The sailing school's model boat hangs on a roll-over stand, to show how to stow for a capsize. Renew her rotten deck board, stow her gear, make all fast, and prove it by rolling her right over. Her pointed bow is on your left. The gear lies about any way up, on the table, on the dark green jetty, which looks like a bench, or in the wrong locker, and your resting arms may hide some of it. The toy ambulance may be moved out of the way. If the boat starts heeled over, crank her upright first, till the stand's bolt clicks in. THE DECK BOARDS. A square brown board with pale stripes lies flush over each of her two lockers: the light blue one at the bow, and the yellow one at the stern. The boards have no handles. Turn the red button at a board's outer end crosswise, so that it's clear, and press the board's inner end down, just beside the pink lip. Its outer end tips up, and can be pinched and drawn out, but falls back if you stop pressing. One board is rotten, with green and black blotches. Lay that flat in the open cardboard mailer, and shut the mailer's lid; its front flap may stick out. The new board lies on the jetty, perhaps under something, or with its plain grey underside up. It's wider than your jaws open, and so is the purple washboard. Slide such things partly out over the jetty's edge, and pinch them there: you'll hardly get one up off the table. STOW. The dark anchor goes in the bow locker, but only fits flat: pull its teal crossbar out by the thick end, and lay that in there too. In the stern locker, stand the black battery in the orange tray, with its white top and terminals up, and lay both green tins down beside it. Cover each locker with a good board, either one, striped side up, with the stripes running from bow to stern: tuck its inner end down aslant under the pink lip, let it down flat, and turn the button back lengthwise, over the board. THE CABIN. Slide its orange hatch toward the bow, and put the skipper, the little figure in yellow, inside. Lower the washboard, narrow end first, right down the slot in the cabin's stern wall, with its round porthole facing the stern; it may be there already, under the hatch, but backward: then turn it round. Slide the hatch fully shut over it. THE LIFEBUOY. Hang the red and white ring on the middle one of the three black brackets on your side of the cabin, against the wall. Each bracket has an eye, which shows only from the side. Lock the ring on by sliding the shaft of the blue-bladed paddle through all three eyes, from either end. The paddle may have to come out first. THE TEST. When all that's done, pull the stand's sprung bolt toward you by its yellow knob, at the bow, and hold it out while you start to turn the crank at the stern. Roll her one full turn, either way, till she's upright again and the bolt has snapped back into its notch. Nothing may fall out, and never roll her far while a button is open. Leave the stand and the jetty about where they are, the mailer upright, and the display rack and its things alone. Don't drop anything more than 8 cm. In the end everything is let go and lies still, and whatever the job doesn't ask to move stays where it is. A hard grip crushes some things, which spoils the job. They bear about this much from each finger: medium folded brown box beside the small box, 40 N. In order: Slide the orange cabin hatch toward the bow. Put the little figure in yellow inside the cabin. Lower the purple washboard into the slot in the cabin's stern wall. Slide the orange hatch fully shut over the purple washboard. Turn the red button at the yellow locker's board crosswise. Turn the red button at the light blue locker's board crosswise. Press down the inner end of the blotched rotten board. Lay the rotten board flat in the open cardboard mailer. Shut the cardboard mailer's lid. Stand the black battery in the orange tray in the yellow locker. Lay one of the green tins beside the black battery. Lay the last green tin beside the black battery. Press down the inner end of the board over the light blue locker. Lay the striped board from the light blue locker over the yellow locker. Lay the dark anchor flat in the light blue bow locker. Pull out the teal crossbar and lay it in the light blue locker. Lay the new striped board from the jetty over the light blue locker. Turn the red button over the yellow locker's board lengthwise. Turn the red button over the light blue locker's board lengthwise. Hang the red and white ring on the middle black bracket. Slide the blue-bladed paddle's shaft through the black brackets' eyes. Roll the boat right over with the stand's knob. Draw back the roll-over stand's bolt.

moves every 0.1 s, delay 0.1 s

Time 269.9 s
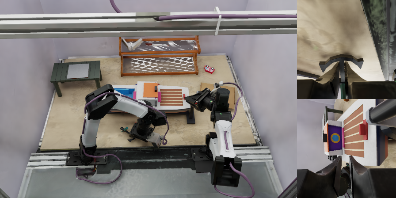C549 R547741468442525578539592500016 L478786441478597510460501408008

L504451499507507491492
L507446499510511486492
L510444500513514483492
L508445501514515482492
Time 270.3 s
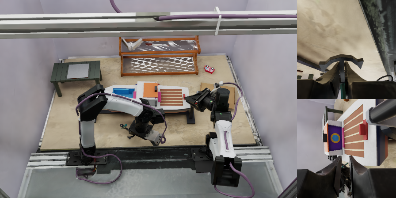C549 R547741468442525578539592500016 L480776440487598517454509412008

L504450502514515484492
L503454504514515485492
L504454506514515484492
L507453507515515483492
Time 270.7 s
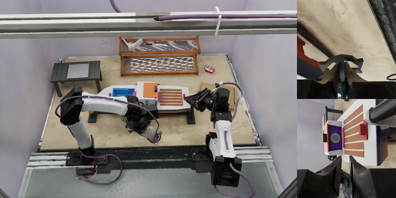C549 R547741468442525578539592500016 L481762440507595529445528422008

L510452509515515482492
L514452510516515481492
L515453511516516480492
L516452511516516480492
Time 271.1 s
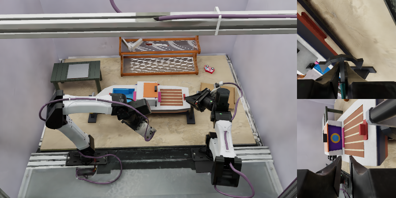C549 R547741468442525578539592500016 L482750441527589538440546435008

L517451512516516479492
L519449513517516478492
L519450514517516477492
L519450514516516477492
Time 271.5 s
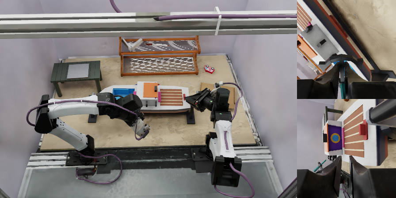C549 R547741468442525578539592500016 L485739443547577543439563453008

L520449514516516476492
L522448512516517476492
R490490501500495501540 L522451509515518477492
R479479502500489502540 L522452507514517477492
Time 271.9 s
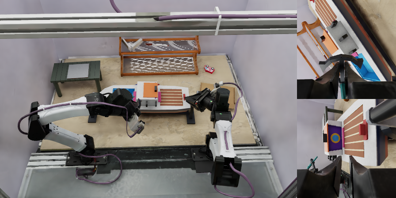C549 R547741468442525578539592500021 L487730448563563545444577470008

R472470502501486503535 L520455505513516479492
R467458502504483503508 L520455504512516479492
R467451501507483503500 L518455503513516478492
R468452500507484504500 L517455503512515478492
